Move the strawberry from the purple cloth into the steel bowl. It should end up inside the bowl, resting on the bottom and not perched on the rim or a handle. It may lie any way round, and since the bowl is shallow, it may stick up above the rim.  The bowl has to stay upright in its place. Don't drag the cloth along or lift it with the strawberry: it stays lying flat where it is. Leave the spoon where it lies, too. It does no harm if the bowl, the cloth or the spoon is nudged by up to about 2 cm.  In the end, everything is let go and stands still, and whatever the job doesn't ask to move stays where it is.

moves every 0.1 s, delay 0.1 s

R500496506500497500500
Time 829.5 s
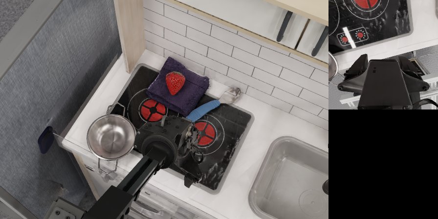C564 R507697315504600495426506567056

R500494510500493501500
R500487526500490501500
R500484538500489502500
R499487550501486502500
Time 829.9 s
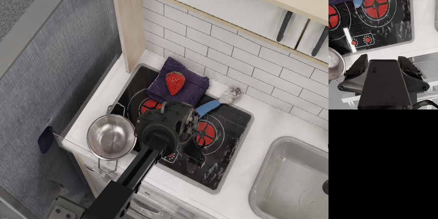C564 R508691323505600499421505561056

R499492553500486503500
R499497556499486503500
R499501556499486503500
R499507553499487503500
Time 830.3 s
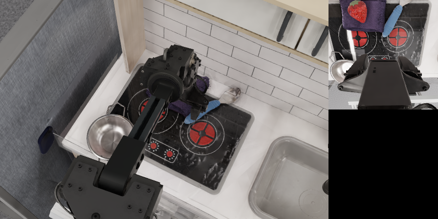C564 R508686345504600502410503544056

R499511550499487502500
R499517539498489502500
R499522530498491503500
R499523514498495502500
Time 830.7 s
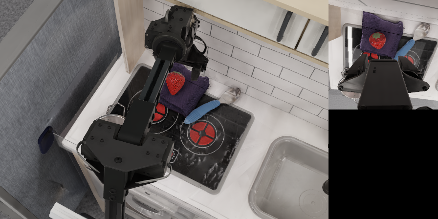C564 R508686361503600504405501531056

R500500500500500500500
R500500500500500500500
R502509505
R501503504
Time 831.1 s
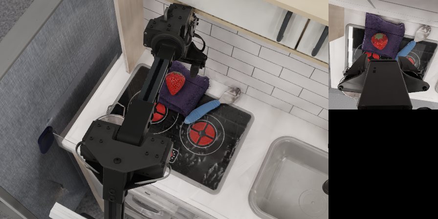C564 R507685362502600505404501528056

R501502501
R501503502
R502503502
R501508506504499499500
R501514510508498498500
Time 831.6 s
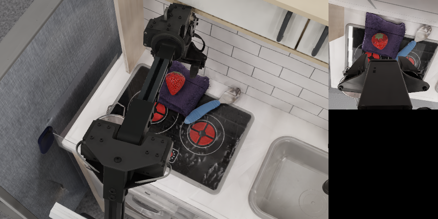C564 R507686362502600505404501528056

R500520515509498498500
R498525514508498498500
R497526507504498499500
R497526500
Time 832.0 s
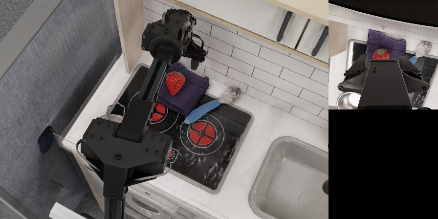C564 R508690369506598520404501527056

R499516499
R499509499
R499507499
R499507499
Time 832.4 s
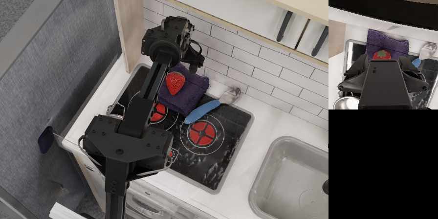C564 R508694369506598519404501527056

R499506499
R499506499
R499505499
R500503499
hold
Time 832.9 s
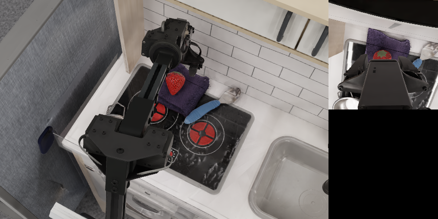C564 R508695369506598519403501526056

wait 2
R499507499
R498513497
R498520496
R498524497
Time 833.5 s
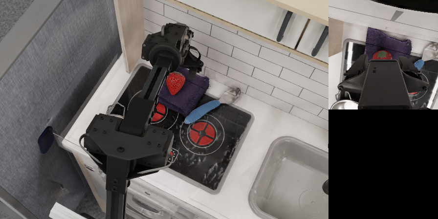C564 R507698368506598519403501526056

R498522498
R498518498
R499511500
R499507500
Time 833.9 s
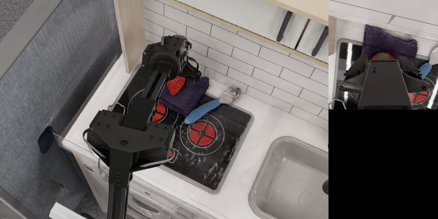C564 R507706368506598519403501526056

R500504500499500501460
R499501500500500501460
R500500500500500500460
R501499500500500500463
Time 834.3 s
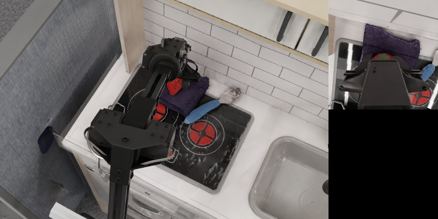C564 R507708368505598518403500526037

R501499500500500500464
R500499500500500500464
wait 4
R498491498
R496482496
R482473483
R469466470
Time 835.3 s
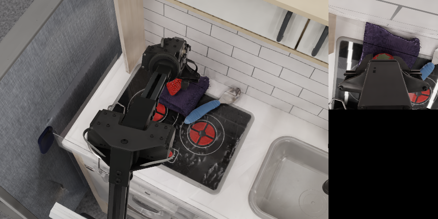C564 R506706366504598518403500526037

R458470461
R453478458
R453488457
R454492459502498499490
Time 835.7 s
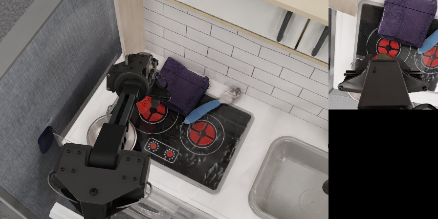C564 R489697350503599516404498528037

R462499466502498499490
R469504473501497498490
R483510485
R494513495
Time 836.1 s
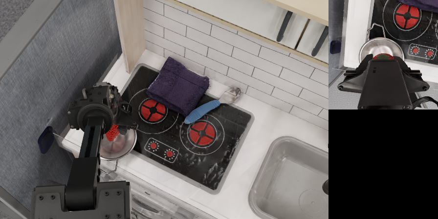C564 R476698337503599516404499527037

R500508500
R501502500
hold
R502501500
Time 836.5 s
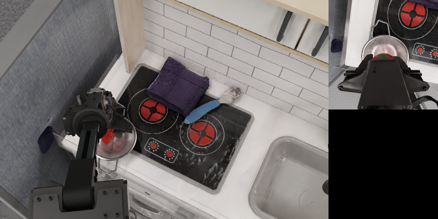C564 R475700337503598518403498526037

R502501500
R502500500
hold
hold
R501509500
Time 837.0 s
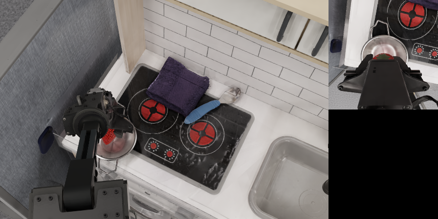C564 R475700337504598518403499526037

R502517501
R502522499
R502523498
R501517499
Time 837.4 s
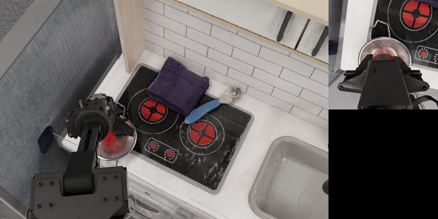C564 R475706337504598519403499525037

R501511499
R501504500
hold
hold
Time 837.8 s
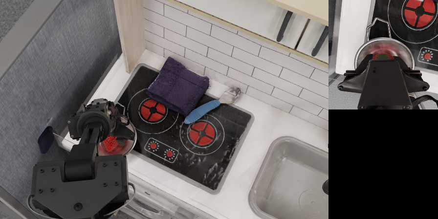C564 R475710337504598518403499525037

hold
R501500500500501500514
R501500500500500500511
R501500500500500500509
hold
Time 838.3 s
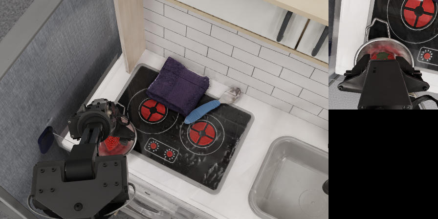C564 R475710337504598518403499526047

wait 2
R500489499
R500478499
R500465500500500500509
R499455501501500500509
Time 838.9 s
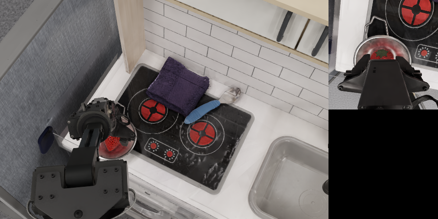C564 R476707336505599516403501526049

R499461504502500501506
R499472503
R499486501
R499493500
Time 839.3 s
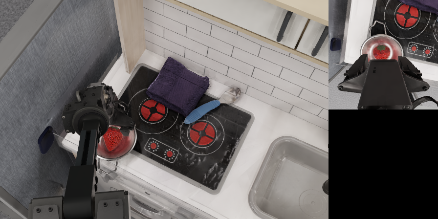C564 R476695336505598517403501525055

R498497500
R498497500
R498497500
R498497500
R499497500
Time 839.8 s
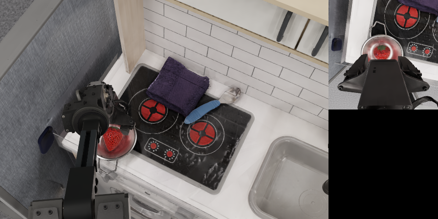C564 R476694336505598517403500525055

hold
hold
hold
hold
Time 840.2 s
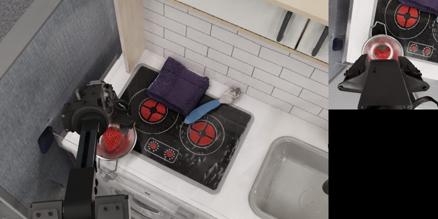C564 R476694337504598517403500525055

hold
hold
hold
hold
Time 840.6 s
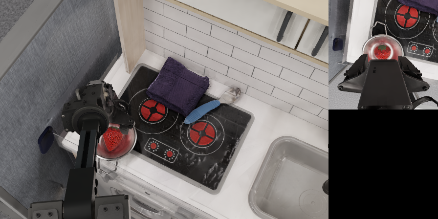C564 R476693337504598517403500525055

hold
hold
hold
hold
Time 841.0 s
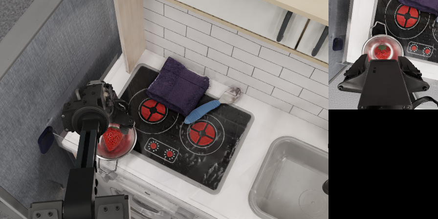C564 R476693337504598517403500525055

hold
hold
hold
hold
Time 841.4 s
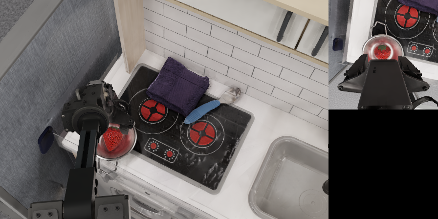C564 R476693337504598517403500525055

done
